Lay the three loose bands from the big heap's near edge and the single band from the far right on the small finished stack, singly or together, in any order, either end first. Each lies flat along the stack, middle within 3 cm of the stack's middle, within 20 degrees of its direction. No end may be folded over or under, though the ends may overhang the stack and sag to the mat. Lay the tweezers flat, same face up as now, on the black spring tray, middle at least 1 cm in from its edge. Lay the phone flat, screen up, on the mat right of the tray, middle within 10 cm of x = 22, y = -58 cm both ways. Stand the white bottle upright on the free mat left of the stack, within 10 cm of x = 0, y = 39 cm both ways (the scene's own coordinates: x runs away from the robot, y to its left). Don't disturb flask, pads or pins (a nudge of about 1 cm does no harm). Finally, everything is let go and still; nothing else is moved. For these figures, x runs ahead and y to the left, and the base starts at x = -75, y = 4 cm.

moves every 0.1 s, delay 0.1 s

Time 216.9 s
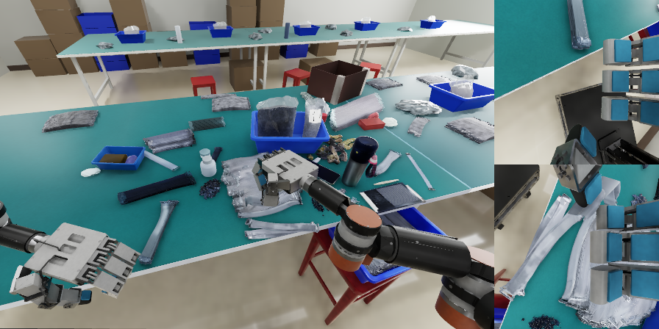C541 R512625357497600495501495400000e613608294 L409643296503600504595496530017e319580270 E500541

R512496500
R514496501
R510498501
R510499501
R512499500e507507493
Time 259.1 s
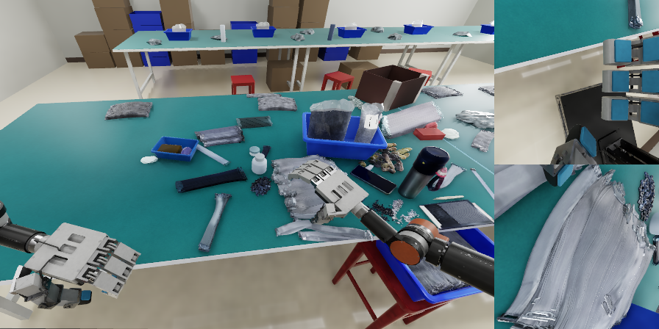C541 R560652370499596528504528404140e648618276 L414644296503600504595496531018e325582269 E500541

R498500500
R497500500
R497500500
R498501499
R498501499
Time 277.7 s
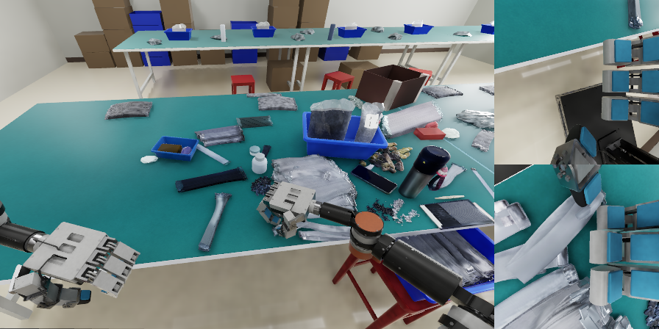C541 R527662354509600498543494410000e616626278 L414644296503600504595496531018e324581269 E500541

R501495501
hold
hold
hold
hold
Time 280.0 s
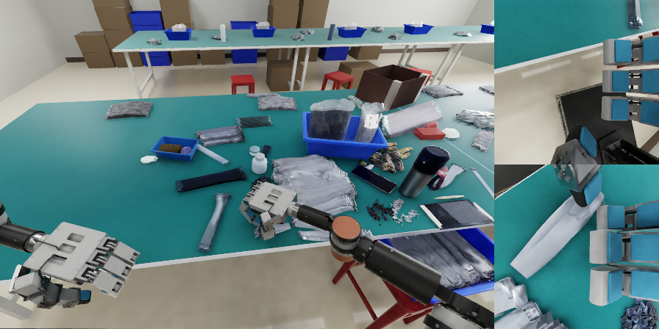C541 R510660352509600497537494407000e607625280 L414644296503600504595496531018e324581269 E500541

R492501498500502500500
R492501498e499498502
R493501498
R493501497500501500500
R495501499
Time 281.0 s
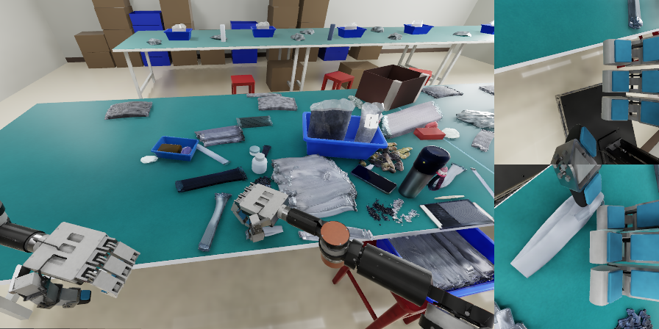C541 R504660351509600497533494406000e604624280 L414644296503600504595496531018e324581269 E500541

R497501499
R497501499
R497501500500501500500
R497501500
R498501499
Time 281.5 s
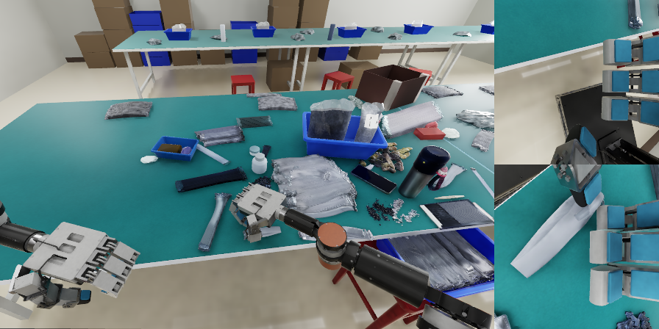C541 R502661350508600497532494405000e602624280 L414644296503600504595496531018e324581269 E500541

R498501499
R498501499
R497501499500501500500
R497501500
R497500500
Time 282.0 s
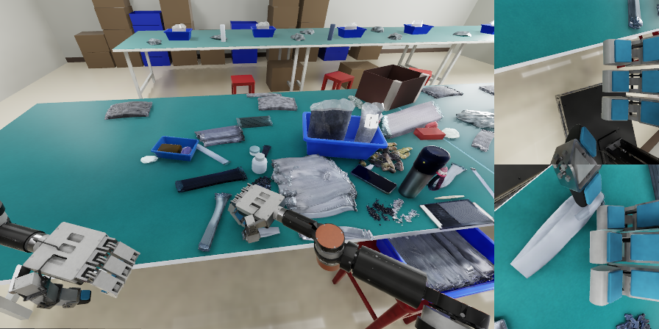C541 R501661350508600497531494405000e601624280 L414644296503600504595496531018e324581269 E500541

R498500499
R498501499500501500500
hold
hold
hold
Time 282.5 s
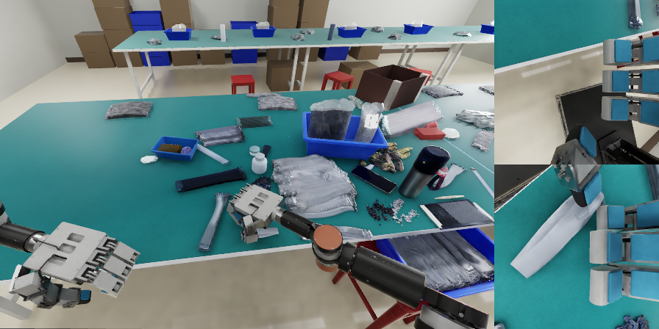C541 R500661350508600497530494405000e601623280 L414644296503600504595496531018e324581269 E500541

hold
hold
R501494501500501500500
R503488502500502500500
R507485503501504499500
R507480502500506499500
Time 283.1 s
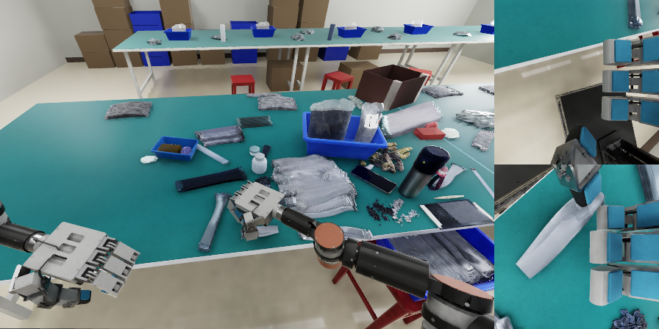C541 R501657350507600496527494404000e605619286 L414644296503600504595496531018e324581269 E500541

R505489501500503499500
R501498500
hold
hold
hold
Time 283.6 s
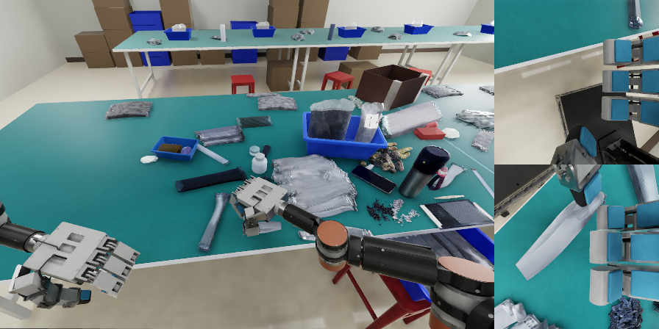C541 R502653350508600496524494403000e609614291 L414644296503600504595496531018e324581269 E500541

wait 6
R499507500
R498513500
R497514499
R497513499
R498508499
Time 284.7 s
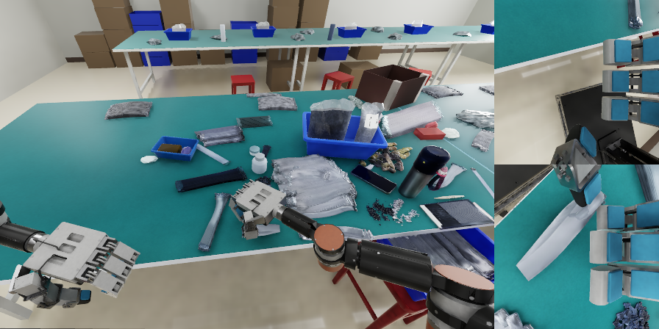C541 R501657350508600496524494403000e607617288 L414644296503600504595496531018e324581269 E500541

R499508500
R500510500
R500510500e499501499
R500506500e501497503
R502503502501500499526
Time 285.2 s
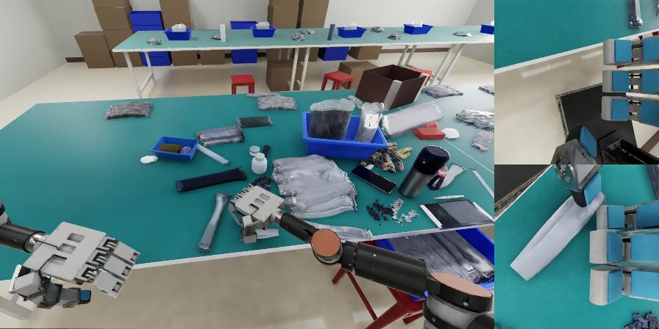C541 R500662350508600495523494403000e605619286 L414644296503600504595496531018e324581269 E500541

R501501501501500500526
R500500500500500500515
hold
hold
hold
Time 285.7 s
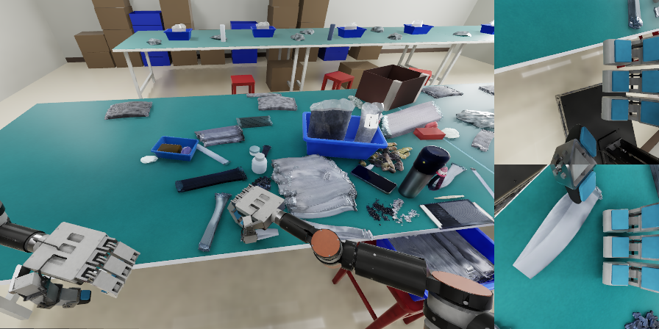C541 R501662350508600496523494403023e605618286 L414644296503600504595496531018e324581269 E500541

R500497500
R500493500
R500481500500500500525
R500472500500500500525
R500484499500500500512
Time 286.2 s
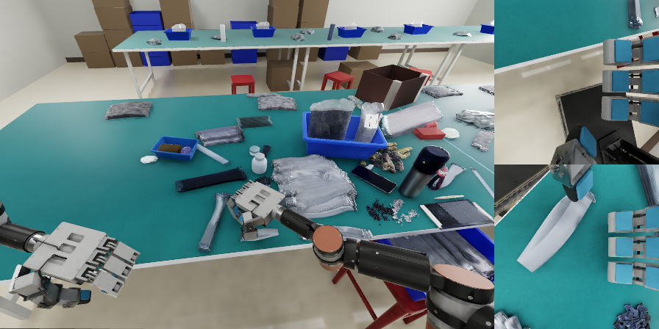C541 R501656350508600496523494403041e606616289 L414644296503600504595496531018e324581269 E500541

R500497500
hold
hold
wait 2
R505499503501502500524
R510498506502503501524
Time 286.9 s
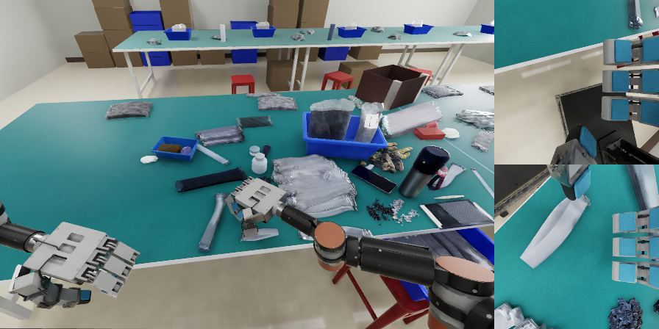C541 R501653351508600497523495403053e608614291 L414644296503600504595496531018e324581269 E500541

R512499507503504501512
R512499507503504501500
R512499506502504501500
R512499507502504500500
R511499507503504500500
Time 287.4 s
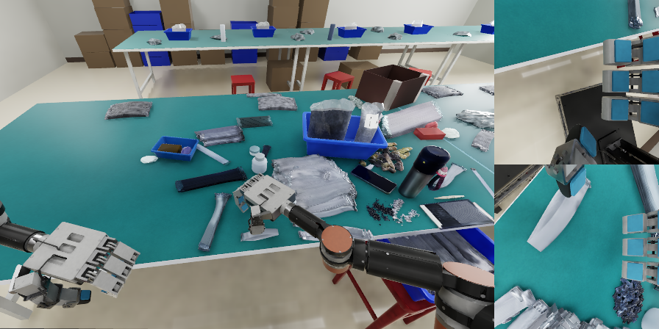C541 R507652354507600501516500401069e612616289 L414644296503600504595496531018e324581269 E500541

R512499507503504501524
R512499506502504501525
R512499507503504501512
R512499507503503501500
R513499507503504500500
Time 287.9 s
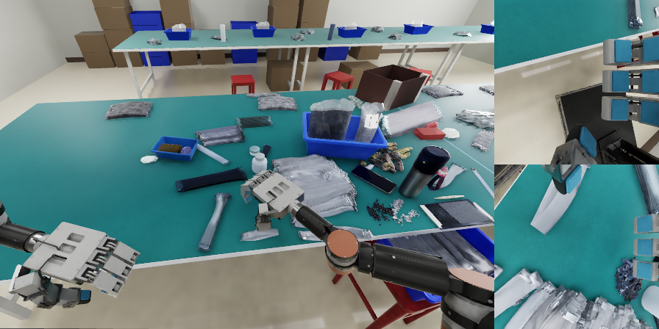C541 R513651358505600506508506401092e615618287 L414644296503600504595496531018e324581269 E500541

R512499507503504501500
R511499506502504501500
R512499507502504500524
R511499506503503501524
R512499507503504501512
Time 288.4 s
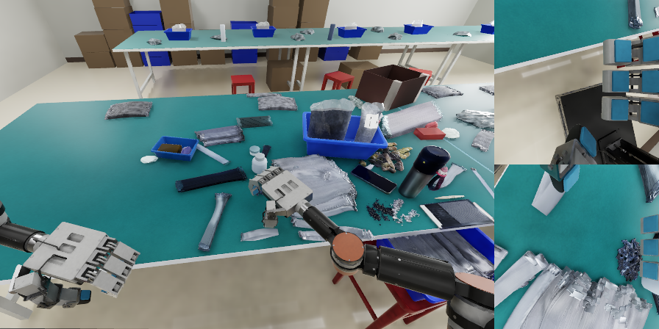C541 R520649362504599511501511401110e618620286 L414644296503600504595496531018e324581269 E500541

R513499507502504500500
R512499507503504501500
R511499507503504501500
R511500506502503500500
R507499504
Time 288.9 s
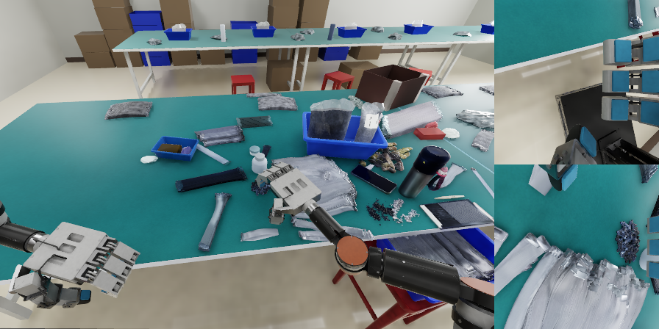C541 R526648365504599516494516402116e620621284 L414644296503600504595496531018e324581269 E500541

R507499504501502500524
R508499504502503501524
R507500504502503501512
R506500504
R506500503501502500500
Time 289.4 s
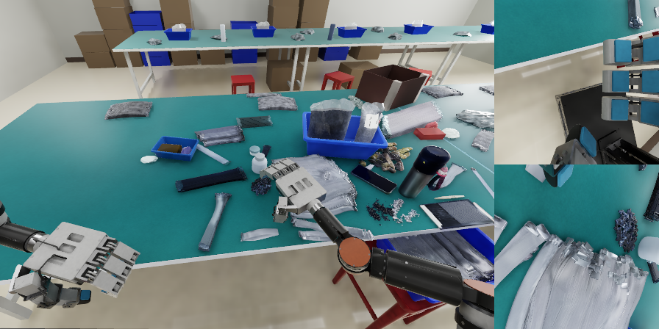C541 R530648368504598519490519402138e621621283 L414644296503600504595496531018e324581269 E500541

R506500503502502500500
R505500503
R505500503501502500500
R504500503
R503501501
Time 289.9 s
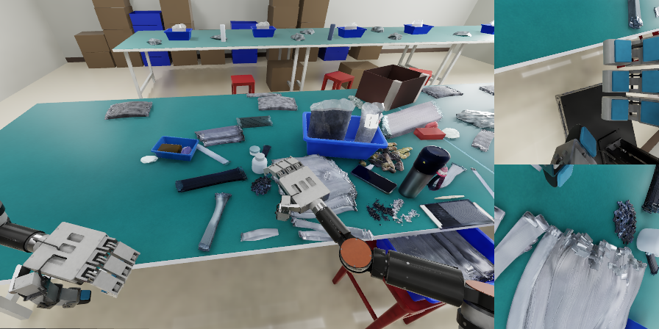C541 R532647369504598521486521403139e622622283 L414644296503600504595496531018e324581269 E500541

R503500502501501500500
R503500502
R503501501
R503500501500501500500
R502500501
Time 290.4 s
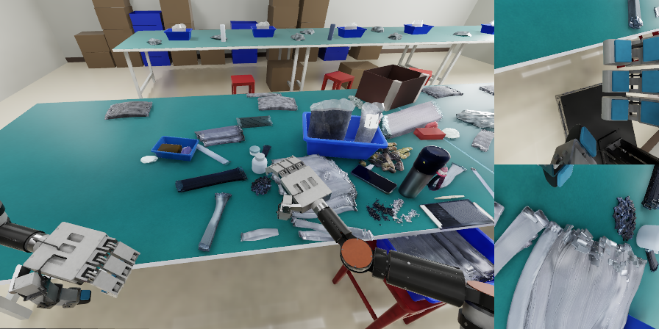C541 R534647370505597522485522404139e623622283 L414644296503600504595496531018e324581269 E500541

R501500501501501501500
R502500502
R502501501
R502501501
R502500501501501500500
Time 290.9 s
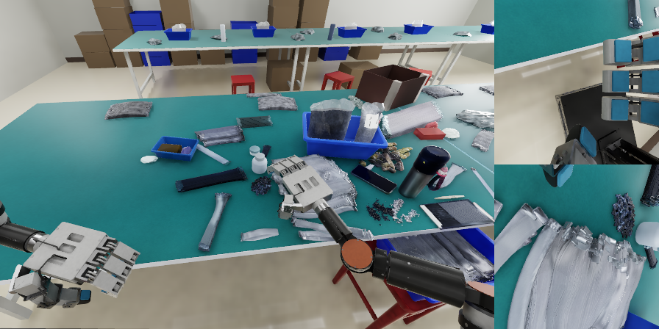C541 R535647371504597523484523404139e623622282 L414644296503600504595496531018e324581269 E500541

R503500501
R502501501
R502501502500501500500
R502500501
hold
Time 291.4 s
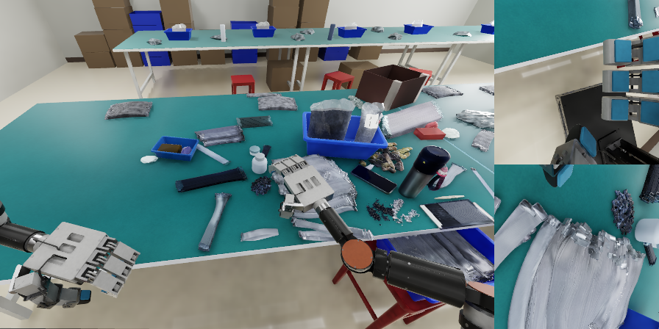C541 R536647371504597524482524405139e623622282 L414644296503600504595496531018e324581269 E500541

hold
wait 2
R502505502500501501500e500501499
R507514504499502503500e502502498
R510521505498502504500e504502497
R509518504498501503500e503502498
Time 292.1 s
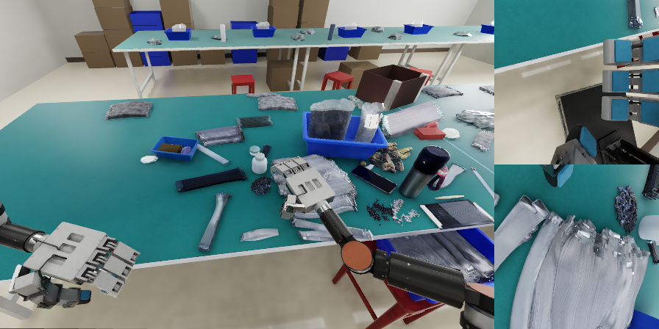C541 R538650372501597522480522405139e624622282 L414644296503600504595496531018e324581269 E500541

R504508502e502501499
R501502500
hold
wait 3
R500502500
R500503500
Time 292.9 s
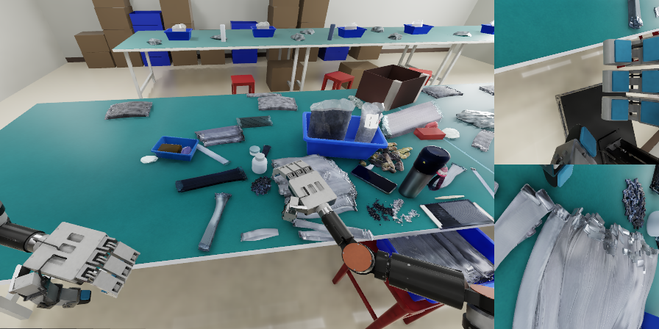C541 R539653373499598521479521404139e624623281 L414644296503600504595496531018e324581269 E500541

hold
R500502500
R500502500
R500503500
R500503500
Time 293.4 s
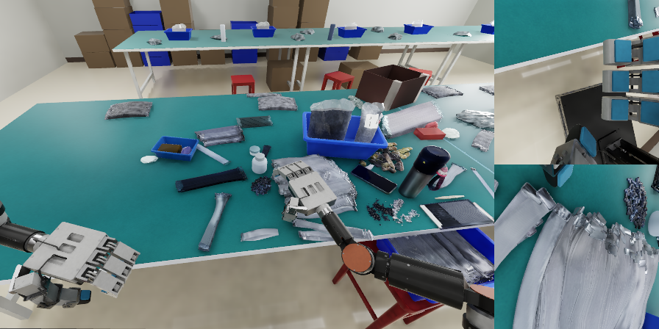C541 R539654373499598521479521404139e624623281 L414644296503600504595496531018e324581269 E500541

R500503500
R500503500
R500503500
R500503500
R499503500
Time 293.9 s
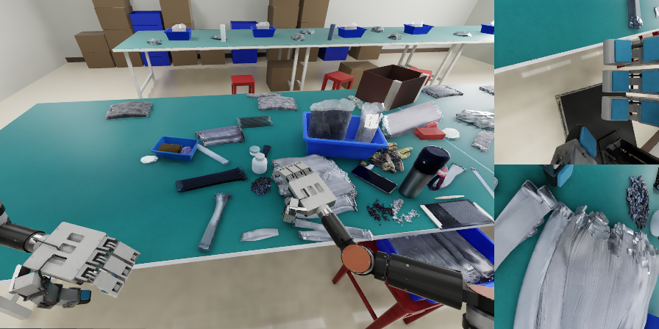C541 R539656373499598521479521404139e624623281 L414644296503600504595496531018e324581269 E500541

R499502500
R500502500
R500502500
R500502500
R500502500
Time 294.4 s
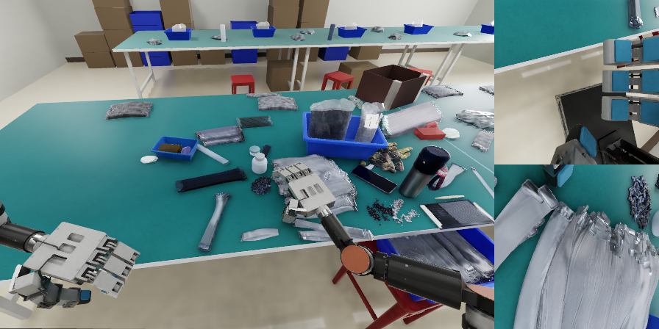C541 R539656373499598521479521404139e624623281 L414644296503600504595496531018e324581269 E500541

R500502500
R500503500
R500500500
R500500500
hold
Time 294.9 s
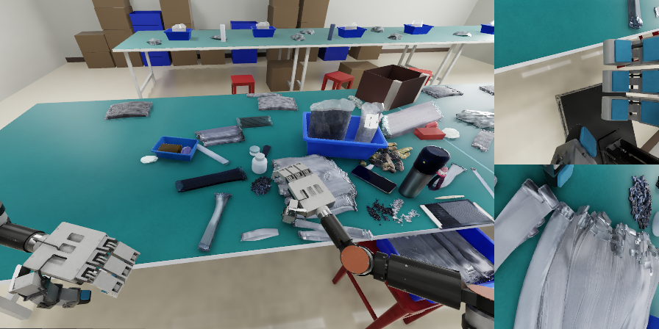C541 R539657373499598521479521404139e624623281 L414644296503600504595496531018e324581269 E500541

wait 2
R500500500
R502500499
R503500498
R504500498
R503501498
R503501499
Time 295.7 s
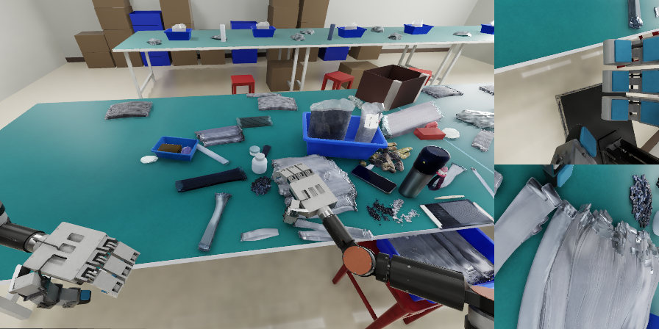C541 R540656373499598521479521404139e625623281 L414644296503600504595496531018e324581269 E500541

R503500499
R503500499
R503501499
R502501499
R502501499
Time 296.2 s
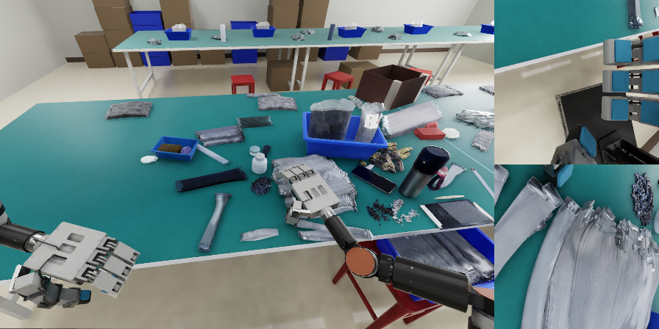C541 R542656372499598521479521404139e626623280 L414644296503600504595496531018e324581269 E500541

hold
R502500499
R502500499
R502500499
R502500499
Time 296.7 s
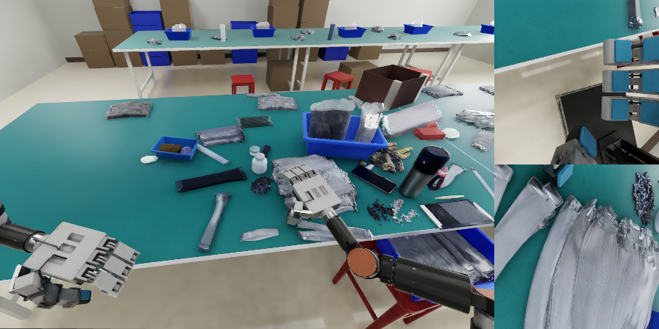C541 R543656371499598521479521404139e627623280 L414644296503600504595496531018e324581269 E500541

R502501499
R502501499
R502501499
hold
hold
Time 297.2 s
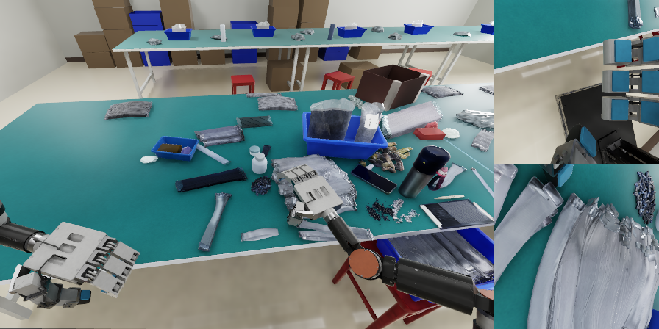C541 R544657371499598521479521404139e628623279 L414644296503600504595496531018e324581269 E500541

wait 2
R501500499
R502500498
R503500497
R503500497
R502501497
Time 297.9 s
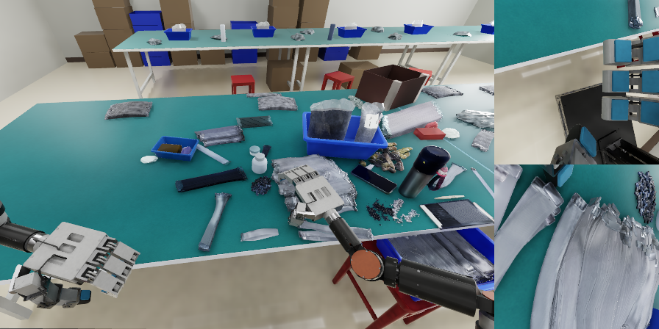C541 R544656370499598521479521404139e629624279 L414644296503600504595496531018e324581269 E500541

R502501497
R501501498
hold
R497499500
R494498501
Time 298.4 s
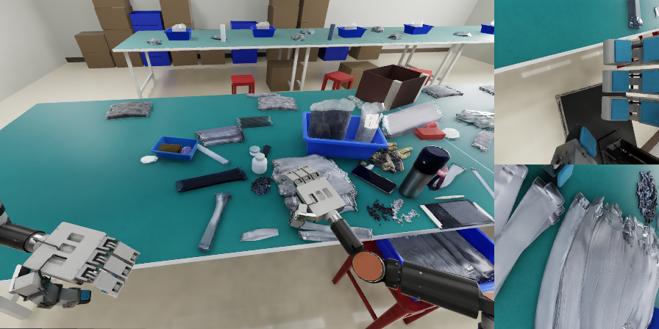C541 R545656369500598521479520404139e630624278 L414644296503600504595496531018e324581269 E500541

R492490501500500501494
R491482501500500500494
R489487497499498500469
R488495494498497501473
R489499493498497500506
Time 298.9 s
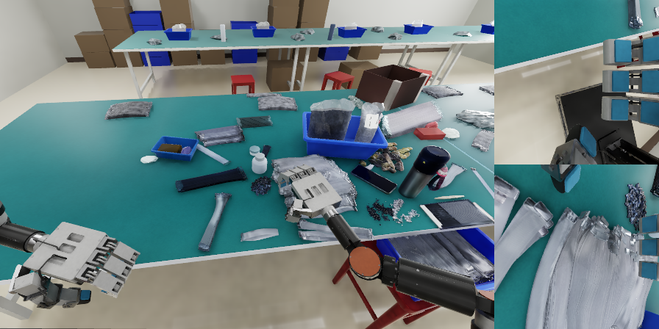C541 R540652369499598520480519404101e627624279 L414644296503600504595496531018e324581269 E500541

R488499492498497500500
R488499492497497501500
R488499492497497501500
R488499493498497500500
R488499493498497500472
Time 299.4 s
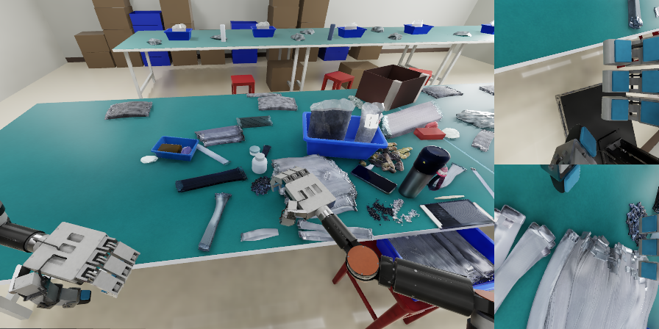C541 R534651365498599515486515402102e626624279 L414644296503600504595496531018e324581269 E500541

R488499492498496500472
R488499492498496500500
R488499493497497500500
R488499493497497500500
R489499493498497500500
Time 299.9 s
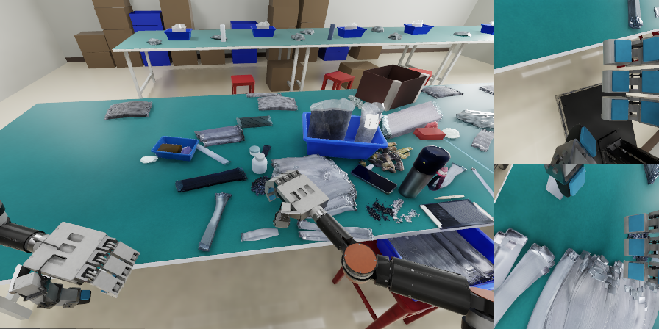C541 R528651361497599510492510401072e624623280 L414644296503600504595496531018e324581269 E500541

R491499493499497500500
R492499495499498501500
R493500496498498500471
R493500495497497500471
R493499495498497500505
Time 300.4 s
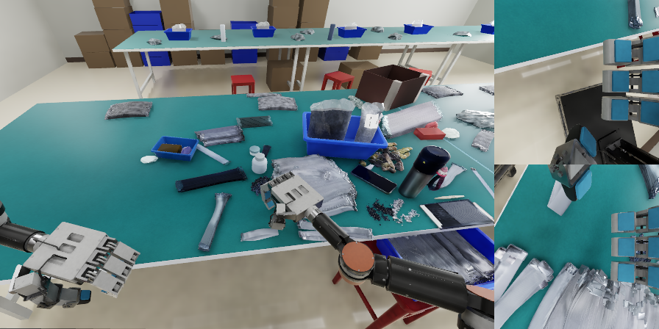C541 R523650358497600507497507400041e622623281 L414644296503600504595496531018e324581269 E500541

R495499497498498500500
R495499497
R495499497499498500500
R495500497498498500500
R496499498499498500500
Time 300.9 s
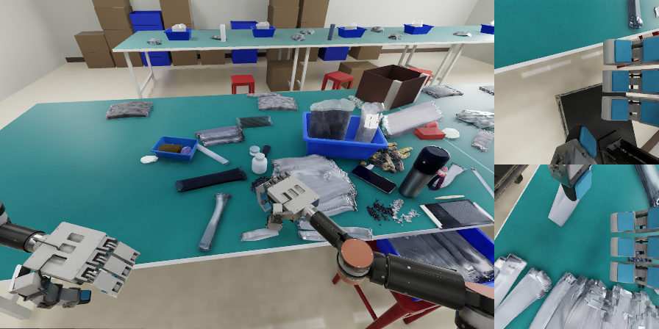C541 R520650356496600503500503400042e621622282 L414644296503600504595496531018e324581269 E500541

R496499497499498500500
R498500498
R498500499
R498500499499499500471
R498500498498498500471
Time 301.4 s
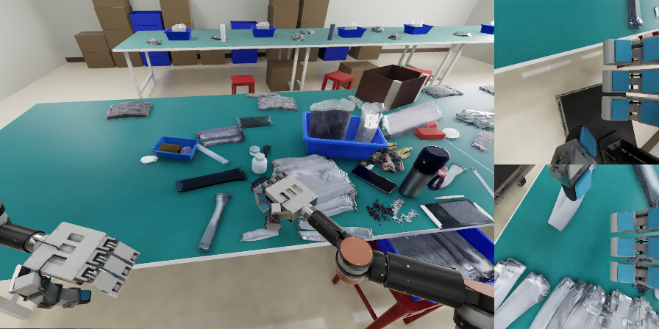C541 R519650355496600501502501400026e621622283 L414644296503600504595496531018e324581269 E500541

R498499499498498500505
R498499499
R498500499499499500500
R498500498499498500500
R498499499499498500500
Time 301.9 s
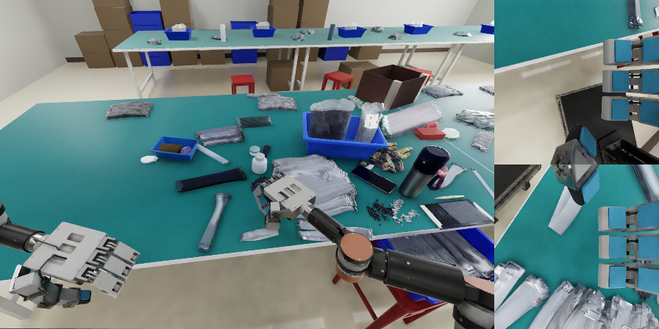C541 R518649354496600498505498400013e621620285 L414644296503600504595496531018e324581269 E500541

R498500499
R498500499499499500500
R498500499498498500500
R498499499
R498499499499499500500
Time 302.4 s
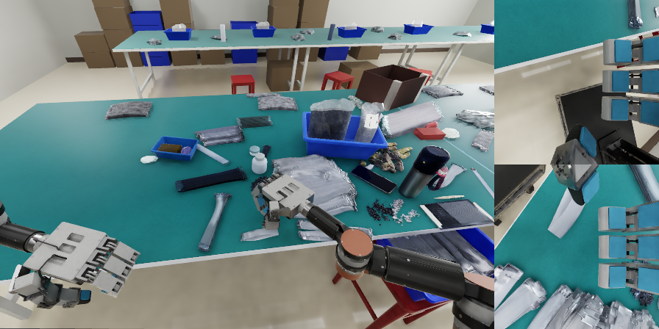C541 R517649354496600495508496400013e621619286 L414644296503600504595496531018e324581269 E500541

hold
hold
hold
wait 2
R500505501e499502499
R500515501e497507493
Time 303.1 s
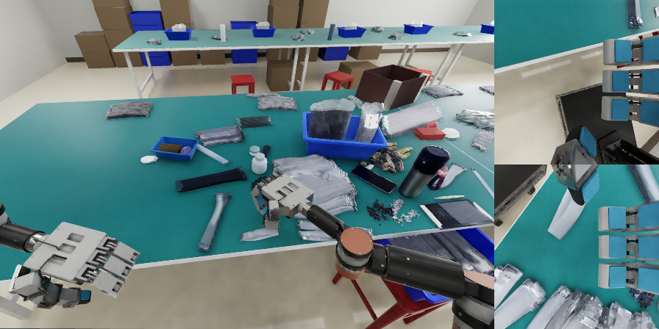C541 R516649354496600495509495401013e621619286 L414644296503600504595496531018e324581269 E500541

R501525500e495512488
R502524499499500499500e495510489
R502512499e498505495
R500503500
hold
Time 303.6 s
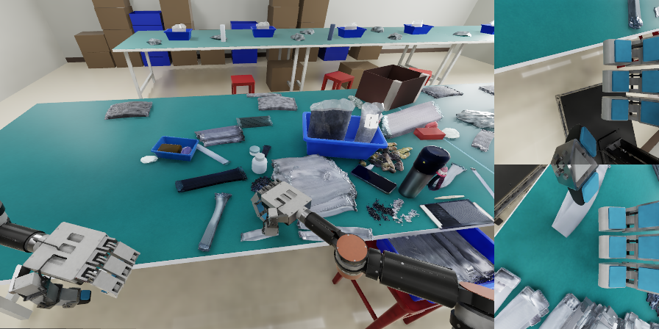C541 R517657354497600494509494401013e619622282 L414644296503600504595496531018e324581269 E500541

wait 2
R500501500
R500502500
R500503500
R500503500
R500503500
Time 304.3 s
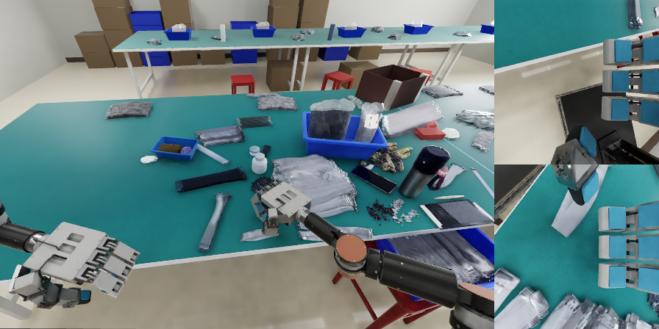C541 R517658354497600494509494401013e619623282 L414644296503600504595496531018e324581269 E500541

R500503500
R500503501
R500503501
R500503500
R500504500
